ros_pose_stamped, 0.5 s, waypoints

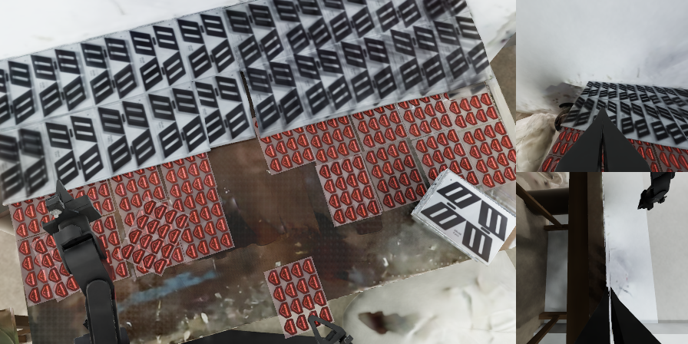R 222 -93 3, 66 75 -2, 2 0 100, 1. L 437 462 259, 85 50 -17, 50 -86 -1, 0. Camera 178 34 1373, 28 2 -96, 8 -100 0
right_pose: {position: {x: 0.2218, y: -0.0935, z: 0.0029}, orientation: {x: 0.255, y: 0.665, z: 0.659, w: 0.242}}
right_gripper: {position: 0.0011}
left_pose: {position: {x: 0.4366, y: 0.4621, z: 0.2592}, orientation: {x: -0.740, y: -0.198, z: -0.620, w: 0.171}}
left_gripper: {position: 0.0000}

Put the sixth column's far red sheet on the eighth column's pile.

right_pose: {position: {x: 0.2291, y: -0.0655, z: 0.0657}, orientation: {x: 0.256, y: 0.673, z: 0.651, w: 0.240}}
right_gripper: {position: 0.0000}
left_pose: {position: {x: 0.4363, y: 0.4625, z: 0.2588}, orientation: {x: -0.740, y: -0.197, z: -0.621, w: 0.171}}
